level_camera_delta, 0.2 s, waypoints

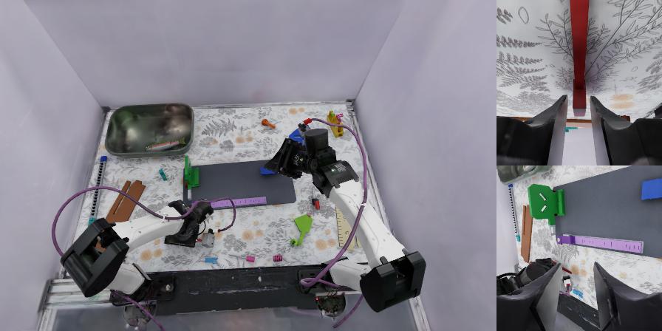R 81 731 399, -57 61 55, 74 67 4, 38. L -264 946 234, -26 97 2, -8 0 -100, 25. Camera 966, 1 88 48, 100 -1 0

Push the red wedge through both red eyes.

R500499499501500500501 L500498498500500500475
